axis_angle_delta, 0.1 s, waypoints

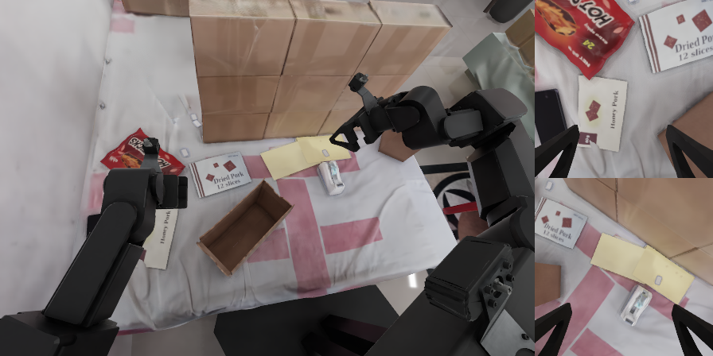R 481 -222 272, 46 9 -88, 20 -98 0, 99. L 587 226 173, 24 -13 -96, -49 -87 0, 84. Base. Camera 338 208 711, 27 -37 -89, -56 -81 17

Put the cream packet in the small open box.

right position: 0.0 0.0 0.0; rotation: 0.48 0.46 -0.74 0.9
left position: -0.4 1.6 -3.5; rotation: 0.33 0.94 -0.03 4.0; gripper: 8.5
base: 0.0 0.0 0.0
